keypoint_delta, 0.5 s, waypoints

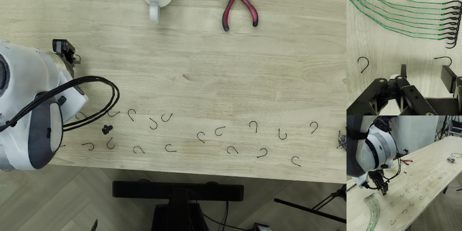R -234 717 -18, -1 100 -2, 2 2 100, 54. Camera 751, -2 99 -15, 100 2 0

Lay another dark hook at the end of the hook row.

R513494356552502518449498491
